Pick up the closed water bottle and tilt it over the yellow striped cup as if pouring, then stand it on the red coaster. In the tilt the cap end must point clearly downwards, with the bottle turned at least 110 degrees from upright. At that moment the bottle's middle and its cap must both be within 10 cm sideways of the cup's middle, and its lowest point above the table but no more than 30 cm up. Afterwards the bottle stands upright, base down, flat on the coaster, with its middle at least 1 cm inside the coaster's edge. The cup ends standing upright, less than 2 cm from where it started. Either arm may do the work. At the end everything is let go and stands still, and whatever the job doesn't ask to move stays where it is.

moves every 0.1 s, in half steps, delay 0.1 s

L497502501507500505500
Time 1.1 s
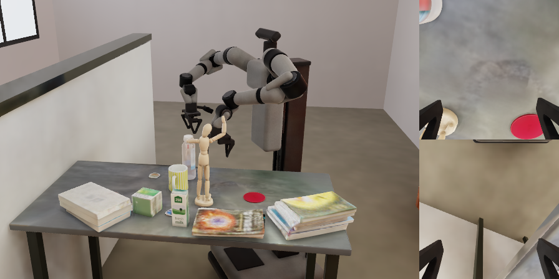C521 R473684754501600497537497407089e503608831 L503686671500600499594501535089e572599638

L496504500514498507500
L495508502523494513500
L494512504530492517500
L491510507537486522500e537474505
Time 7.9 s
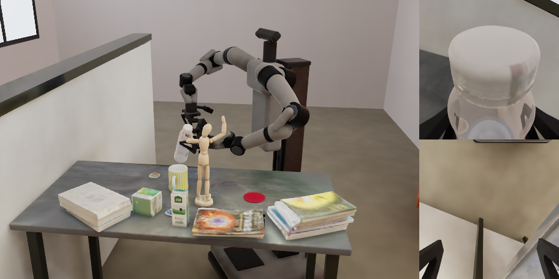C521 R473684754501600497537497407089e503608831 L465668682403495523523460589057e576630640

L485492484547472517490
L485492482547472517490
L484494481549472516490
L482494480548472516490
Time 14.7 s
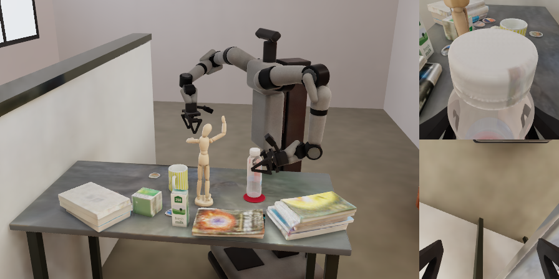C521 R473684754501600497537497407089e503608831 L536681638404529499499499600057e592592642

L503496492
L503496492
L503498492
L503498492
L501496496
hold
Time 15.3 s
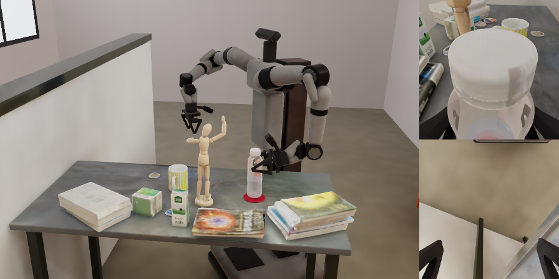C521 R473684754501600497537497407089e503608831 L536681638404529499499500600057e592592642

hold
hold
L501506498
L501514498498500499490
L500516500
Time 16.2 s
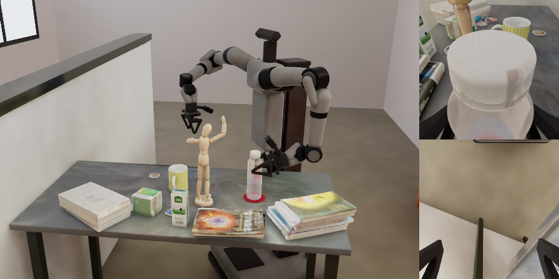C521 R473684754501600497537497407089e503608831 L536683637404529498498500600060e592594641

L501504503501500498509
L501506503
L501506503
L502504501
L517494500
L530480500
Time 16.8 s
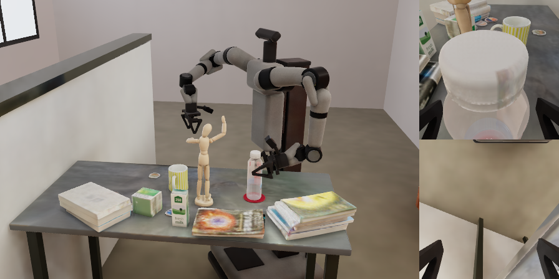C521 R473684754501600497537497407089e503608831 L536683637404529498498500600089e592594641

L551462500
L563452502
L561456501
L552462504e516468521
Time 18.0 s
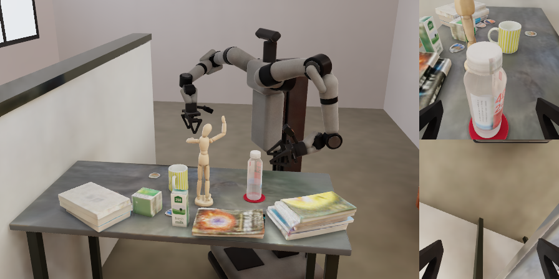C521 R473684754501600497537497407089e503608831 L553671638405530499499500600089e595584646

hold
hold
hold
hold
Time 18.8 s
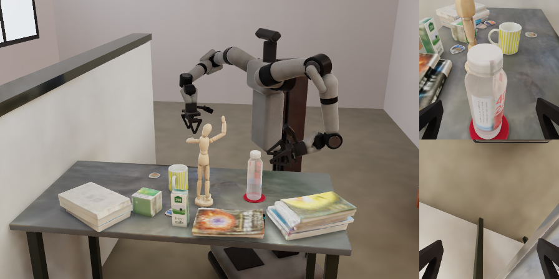C521 R473684754501600497537497407089e503608831 L553671638405530499499500600089e595584646

hold
hold
hold
hold
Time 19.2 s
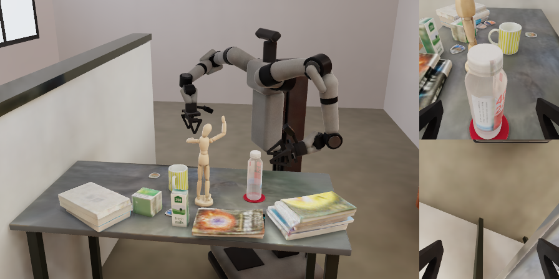C521 R473684754501600497537497407089e503608831 L553671638405530499499500600089e595584646

hold
hold
hold
hold
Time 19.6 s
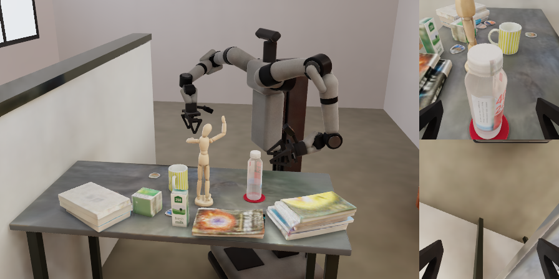C521 R473684754501600497537497407089e503608831 L553671638405530499499500600089e595584646

done
